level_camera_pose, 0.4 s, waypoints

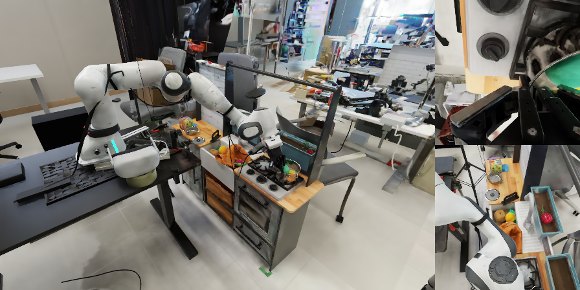R 316 699 871, 34 91 -25, 66 -3 75, 7. Camera 890, 0 52 85, 100 0 0
R579675468534591475566497575007

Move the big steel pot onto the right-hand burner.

R579675468534591475566496575003
